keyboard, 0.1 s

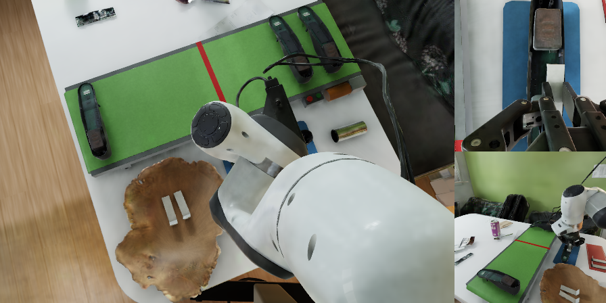R 108 790 195, 37 92 11, 30 -1 -95, 18. Camera 854, 1 97 24, 100 -1 0

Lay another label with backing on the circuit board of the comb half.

> x18
